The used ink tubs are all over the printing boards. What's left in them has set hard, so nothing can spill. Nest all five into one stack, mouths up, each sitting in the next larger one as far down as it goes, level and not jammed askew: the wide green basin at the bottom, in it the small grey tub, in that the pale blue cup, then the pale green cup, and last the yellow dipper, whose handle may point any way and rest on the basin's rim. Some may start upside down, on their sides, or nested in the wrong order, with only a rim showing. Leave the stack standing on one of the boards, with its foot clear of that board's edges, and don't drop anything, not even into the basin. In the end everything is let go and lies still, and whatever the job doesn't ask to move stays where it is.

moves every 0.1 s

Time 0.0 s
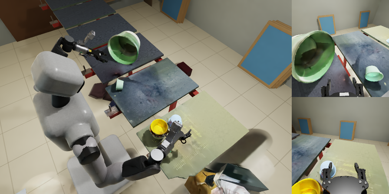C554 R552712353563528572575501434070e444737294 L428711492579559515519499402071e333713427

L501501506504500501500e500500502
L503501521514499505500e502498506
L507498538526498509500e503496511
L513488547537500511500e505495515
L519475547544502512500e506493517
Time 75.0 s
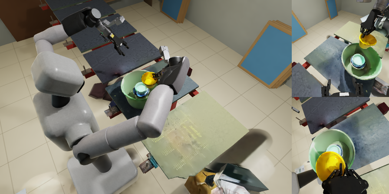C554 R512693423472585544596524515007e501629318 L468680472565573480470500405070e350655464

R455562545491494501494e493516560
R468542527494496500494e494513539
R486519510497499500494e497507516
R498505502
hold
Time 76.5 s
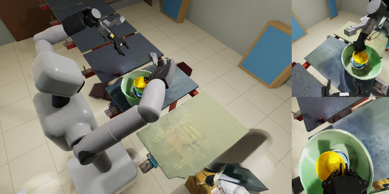C554 R502714432469588536595526517007e500636334 L468680472565573480470500405070e350655464

R499504499
hold
hold
hold
R500500500500500501514
R500500500500500501513
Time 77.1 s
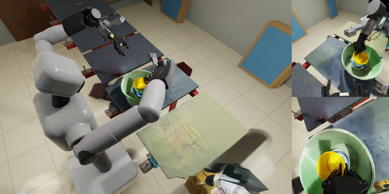C554 R501714432468588536595527517013e500637334 L468680472565573480470500405070e350655464

R501501500500500500510
hold
hold
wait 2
R504490496
R508481492
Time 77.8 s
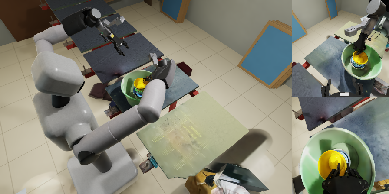C554 R502712431467588535594528518018e500636332 L468680472565573480470500405070e350655464

R517466485503501500500
R521457479506502500500
R525452474507503500540
R525451472506502500540
R521461477507502500538
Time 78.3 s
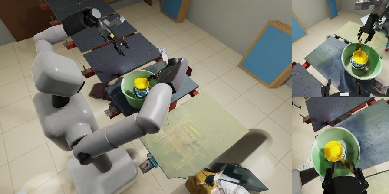C554 R512692420467584544595527518056e500629319 L468680472565573480470500405070e350655464

R516470483507503501519
R507485490504502501508
R503494497
hold
R500498500
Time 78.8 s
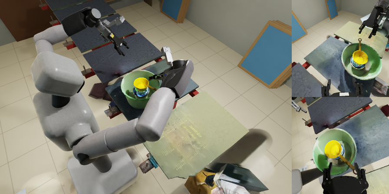C554 R515687416468582548595527517069e501628313 L468680472565573480470500405070e350655464

R500498500
R500498501
hold
hold
hold
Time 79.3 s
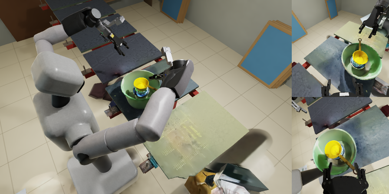C554 R515687416468581548595527517069e501628313 L468680472565573480470500405070e350655464

hold
hold
hold
hold
hold
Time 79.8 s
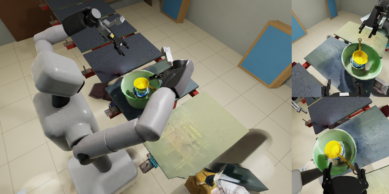C554 R515687416468581548595527517069e501627313 L468680472565573480470500405070e350655464

done
